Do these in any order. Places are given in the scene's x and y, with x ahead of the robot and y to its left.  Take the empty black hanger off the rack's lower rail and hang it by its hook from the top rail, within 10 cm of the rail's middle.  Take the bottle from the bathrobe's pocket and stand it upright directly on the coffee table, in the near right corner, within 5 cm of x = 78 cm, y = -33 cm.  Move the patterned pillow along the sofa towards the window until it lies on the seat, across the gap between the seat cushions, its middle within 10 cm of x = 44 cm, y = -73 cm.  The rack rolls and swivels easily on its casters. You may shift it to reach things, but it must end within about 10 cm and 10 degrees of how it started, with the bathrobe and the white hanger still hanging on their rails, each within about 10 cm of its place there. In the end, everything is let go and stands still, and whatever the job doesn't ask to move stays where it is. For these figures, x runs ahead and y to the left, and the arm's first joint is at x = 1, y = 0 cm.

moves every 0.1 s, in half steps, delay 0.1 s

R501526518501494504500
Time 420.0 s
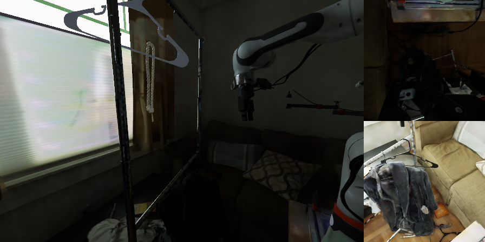C511 R578537418506597477435487426084e639462334

R504552536503486508500
R506592566506476513500
R509622586506470515500
R513644599507464517500
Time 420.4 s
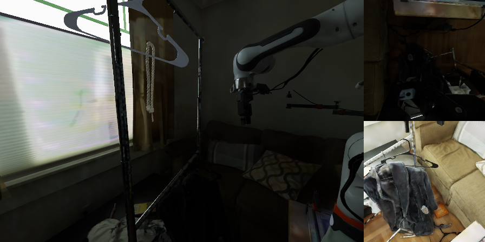C511 R578544423503598480440486421084e638462336

R513654607509460519500
R511658610509458521495
R505656611510458523495
R503656611512458526492
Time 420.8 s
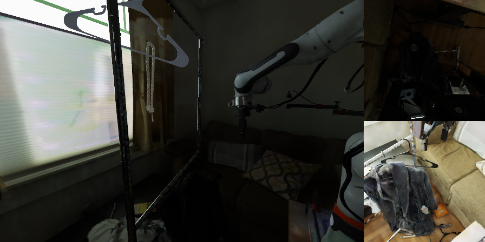C511 R581566438497599485458485411081e631462346

R502656615512460526500
R504658617515460528493
R507658620516462528500
R510658626521462529491
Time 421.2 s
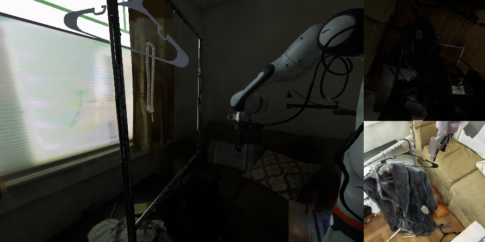C511 R581589453484598489478486403073e619465360

R511658632521462529494
R505646625520464527491
R502636619518466525500
R497608600516474522493
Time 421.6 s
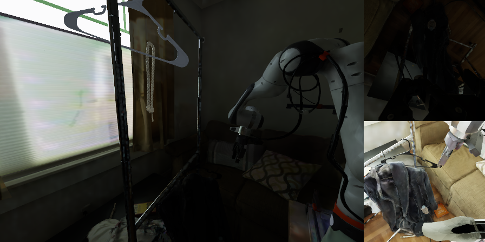C511 R584611467471596494497493400064e608475378

R493584586513478518500
R490548562510486513500
R486522543507492509500
R484502529507496507500
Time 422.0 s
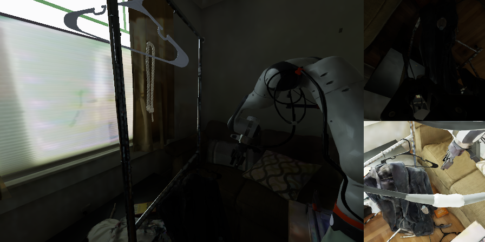C511 R585624476465594495506497400059e605484391

R485494521505496507500
R488492516505498505500
R492494513503498506500
R496496511
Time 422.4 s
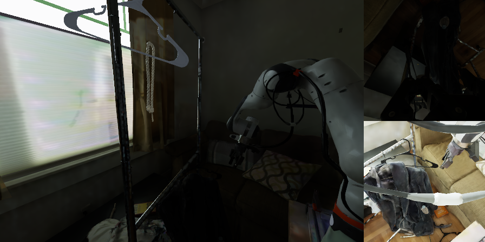C511 R584625478464593496508499400059e605486392

R497500507
hold
hold
hold
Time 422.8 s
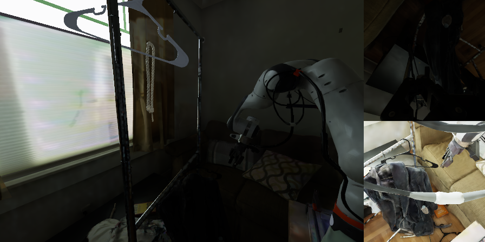C511 R583624480463593497508500400059e606486393

hold
hold
hold
hold
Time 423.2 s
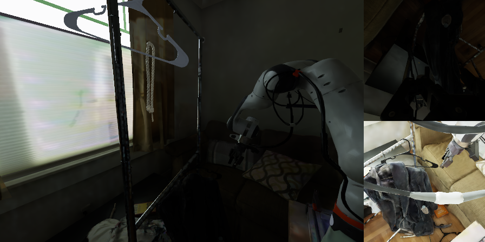C511 R583625480462593496509500400059e605487393

hold
R493516519500496500500
R486534541500492502500
R475560571500486502500
R466582592501480504500
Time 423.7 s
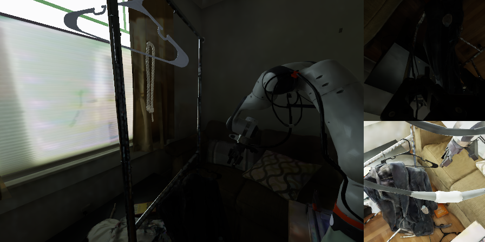C511 R581626482462592496511500401059e605489395

R461596599498480502500
R461604601498478502500
R464600581500482500500
R467594562500486498500
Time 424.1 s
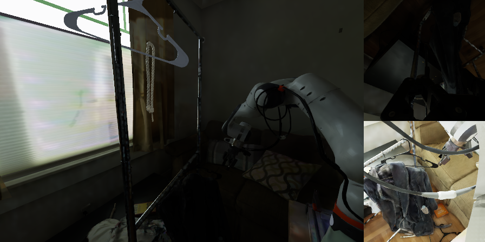C511 R576637494459591492519500402059e603503405

R470586539500490498500
R471578523499492496500
R474568512501494496500
R477560508
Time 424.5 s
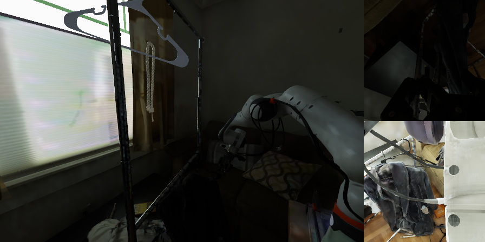C511 R571650498459590489524499403059e602517411

R487540510501498496460
R496522513503500495460
R502510516503500495460
R502502516503502495460
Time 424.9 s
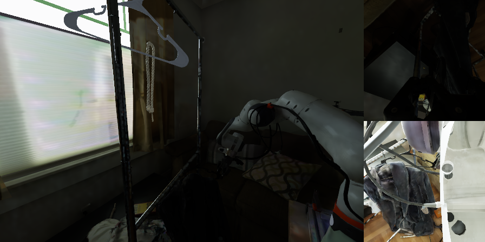C511 R568656498459590488525498403042e601523413

R504500514503502495462
R504502510503502495472
R503504506503502495481
R503504504501502496490
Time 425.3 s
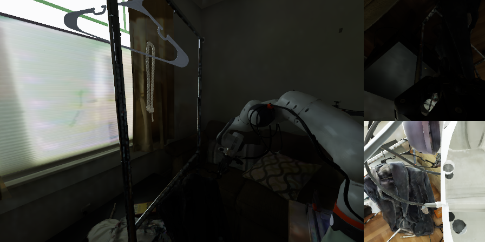C511 R568656499459590489525500403008e601523413

R502504500499502496493
R504504499499502496493
R504502499500500498493
hold
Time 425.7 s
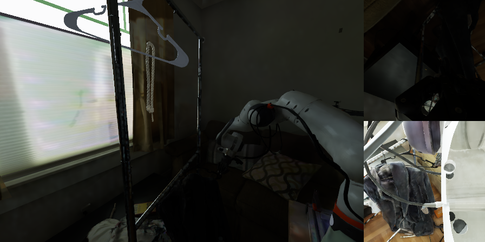C511 R568656499460591490525500403007e601523413

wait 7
R502472500
R502442500
R500422500
R497406496
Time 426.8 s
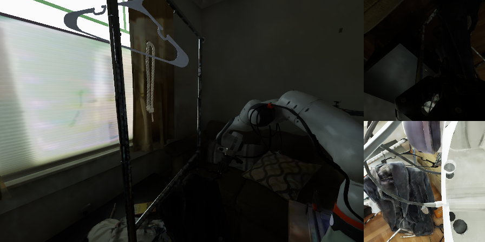C511 R568656500461591490525500403007e601523413

R496420486
R496440476
R527454463494506503493
R560460454494512501493
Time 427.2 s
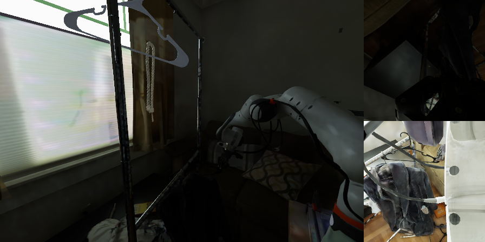C511 R569647503461592492525502403007e602517411

R604450443494522503493
R636438438497530505493
R656422425499534506493
R662410412499536508493
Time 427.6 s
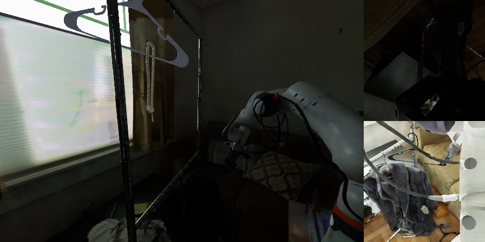C511 R585644499463593494515499401007e607509409

R655396391502534510493
R644386374504532510493
R635380364504530510493
R627376357503530508493
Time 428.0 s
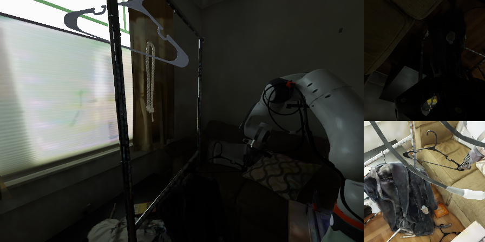C511 R613635488462593499497498400007e616494403

R596348365505528509493
R568322376505526509493
R514288397505518507493
R468266410503514508493
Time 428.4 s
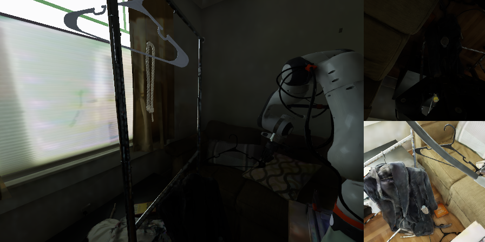C511 R633617474463593506482499402007e624478387

R408264415502508510493
R371274413502506512493
R341304405500502512493
R326328400500500510493
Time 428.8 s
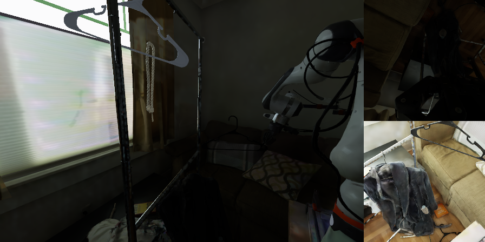C511 R625584467464593509478501403007e630464360

R322348394498498510493
R323356394497496509493
R337356388497498507493
R348352384497500505493
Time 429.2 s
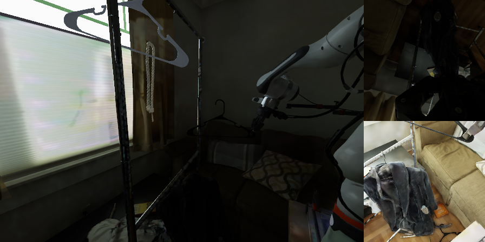C511 R599560458462592510479502402007e634461338

R367346373497502505493
R382342365497504505493
R401336358497508505493
R414332353497510505493
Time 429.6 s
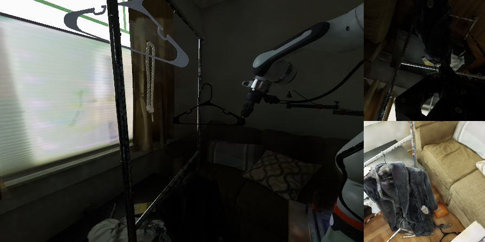C511 R578538443461592511477502403007e638464322

R430330347496512503493
R437332344496512503493
R443332343496514501493
R445334343494514501493
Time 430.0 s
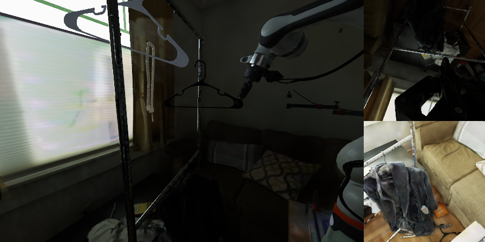C511 R565512423461591514470502404007e642469307

R448334350494514501493
R447330358494512501493
R451330378494508499493
R453328394494506499493
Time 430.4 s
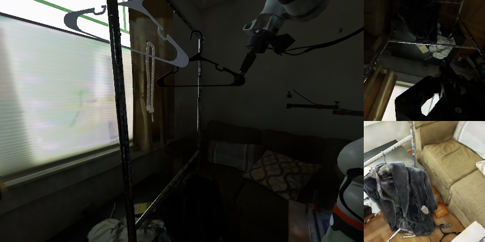C511 R558489405461591518463502407007e644473299

R459336421492502499493
R463344443491498497493
R468374465491496497493
R470400478491496495493
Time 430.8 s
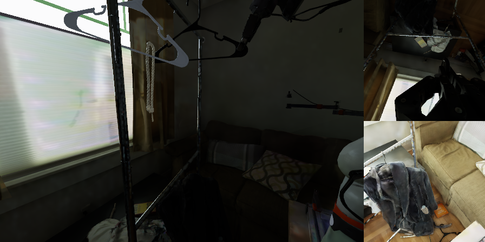C511 R552462390461590520459503409007e641471303

R477440485491496495493
R486468486491494495493
R492486485491494495493
R497494480493494495493
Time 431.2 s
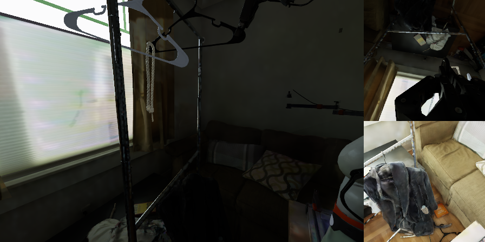C511 R549452391461590519459502409007e637467310

R499496478495494497493
R500498476495496497493
R501498480
R500498488
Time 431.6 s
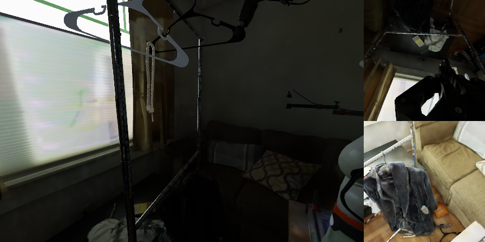C511 R549452390462591517460501408007e637466312

R499500496
hold
hold
hold
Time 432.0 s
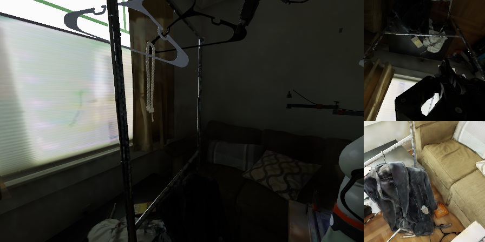C511 R549452388463591516461500408007e637466312

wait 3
R477500510
R452500520
R430500529
R413498540
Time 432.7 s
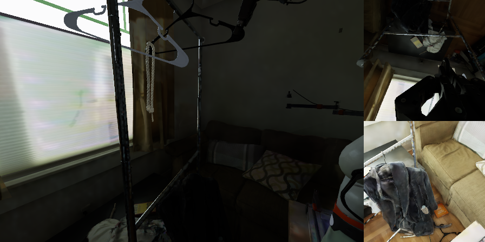C511 R547452388463592515461500408007e636465314

R414496544
R422494543
R446492533
R467490523
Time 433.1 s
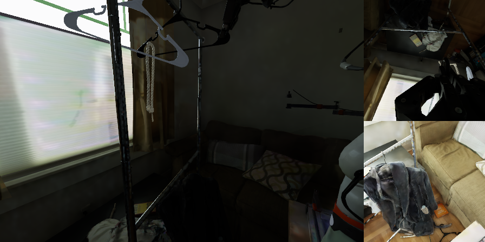C511 R536453393464592515461499408007e631463320

R484510515
R491532507
R493552505
R496566503
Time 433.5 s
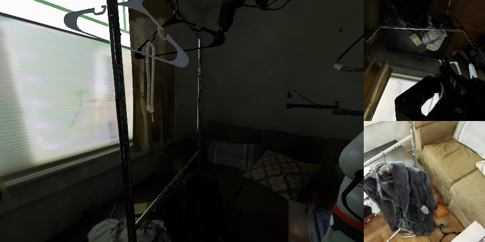C511 R533455395464592514461499408007e629463323

R500552500
R504536499505500503493
R506520499505500505540
R506512501505498505540
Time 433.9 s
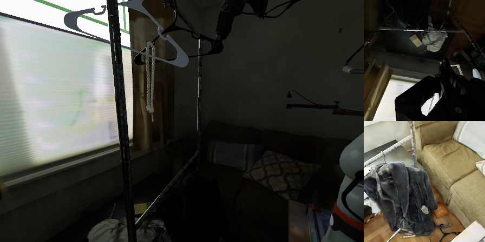C511 R532460395464592514460499408007e631463320

R504510501505498503540
R503510504503498504534
R503508504503498504525
R502506502503498504516
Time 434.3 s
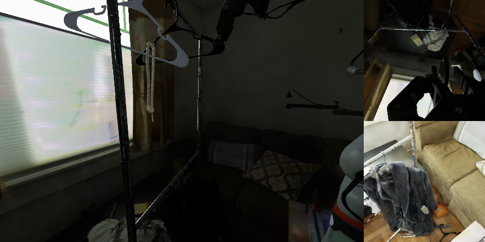C511 R532461395463592516460500409038e632464318

R500504500500498502507
hold
hold
hold
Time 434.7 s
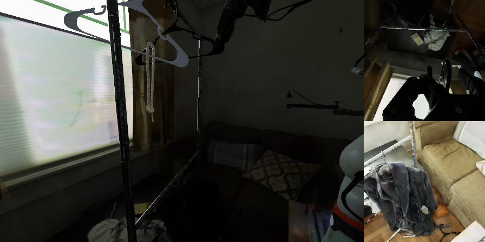C511 R533462395463591517460500408050e633464316

hold
hold
hold
hold
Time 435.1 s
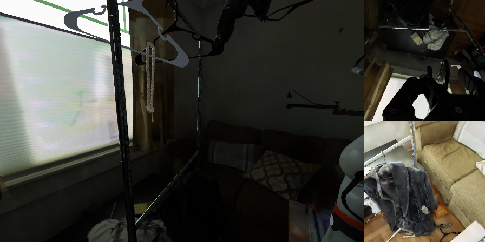C511 R533462395462591516461500408050e633464316

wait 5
R500496500
R500496500
hold
hold
hold
hold
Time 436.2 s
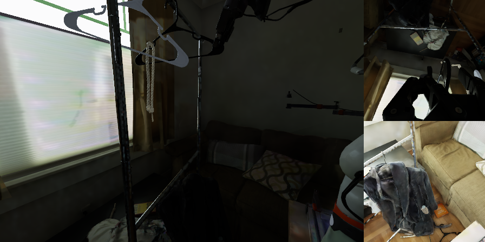C511 R532462395462591516461500408050e633464317

R523478490
R546454481
R580454508499506504500
R607462540498514510500
R627500587494522515500
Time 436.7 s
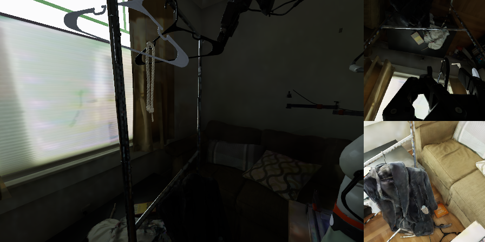C511 R538456396461590517459500409050e634464317

R636534618493526519500
R633582627496520515504
R627614624502516514500
R615644603507506507506
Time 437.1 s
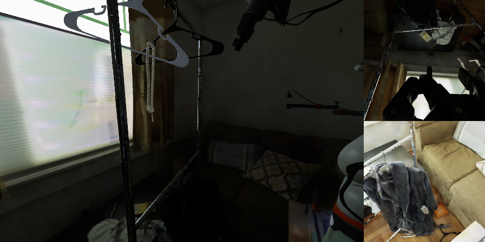C511 R556457412457588520449494414051e637465315

R609662586510500502500
R606676570514494498506
R605682565517492495500
R607686560521490493507
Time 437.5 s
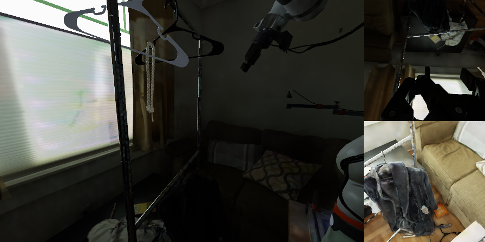C511 R574479432454586523448495415059e642467311

R606686558521490491500
R606686558521490491507
R604686559521490491500
R602684559517492493505
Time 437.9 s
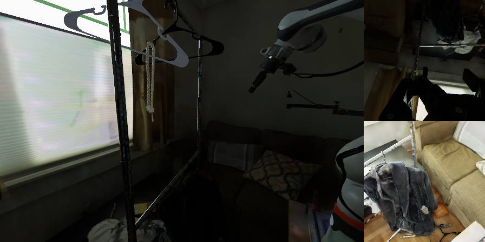C511 R590505444456585529451504413067e645468309

R600684557515496494500
R598680556510504496500
R592678555506510501500
R583672550501518506500
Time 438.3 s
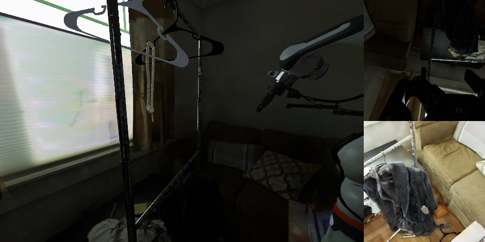C511 R608530455457583536449511414070e648468313

R574666547498524510500
R570660544495534517506
R569660542491540520506
R569658540487546522505
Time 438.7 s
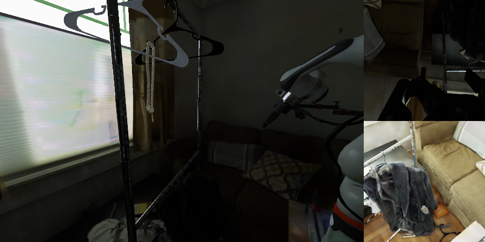C511 R622553463457581541436505423074e648465324

R571660538483550523500
R574656535483552523500
R576650535483552519500
R555606530487536510500
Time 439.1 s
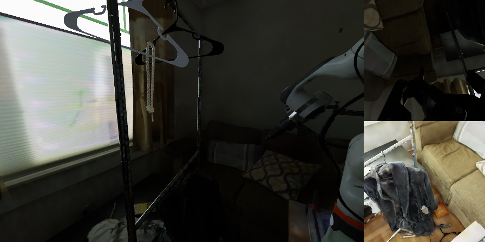C511 R634575468456576548418488444076e647464340

R561596529488538504500
R563596527489542508500
R578604518489550510500
R597612511489554506500
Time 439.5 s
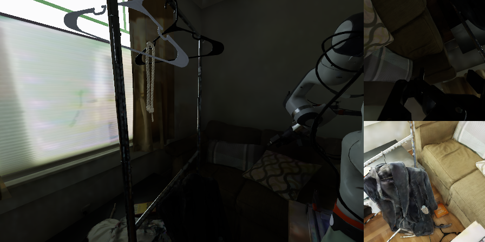C511 R644588472460573555409476466076e634464358

R603610500488556502500
R602604490488558504500
R599596485491560505500
R596586481493562509500
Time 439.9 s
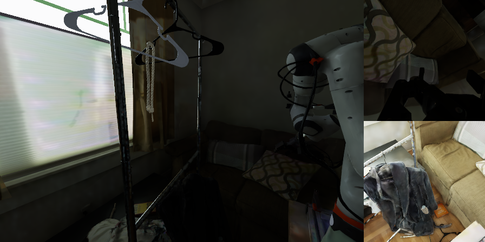C511 R658599474474574563404473492076e616470374

R588576480496560511500
R580570481496558511500
R562560484496546511500
R546550487495538509500
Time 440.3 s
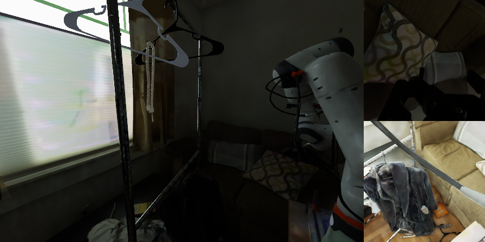C511 R674610472493573568408469524076e611478385

R526536488495524507500
R510526488495514507500
R498518490495508505500
R494512489497506505500
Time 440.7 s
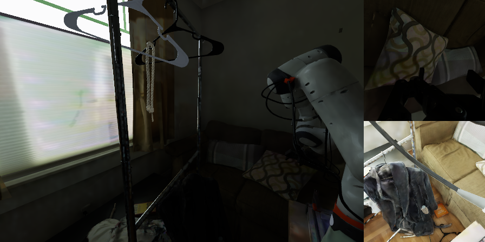C511 R679614472500573568412468534076e609482390

R492512489497506505500
R492512487497506505500
R494512485497504505500
R496508486
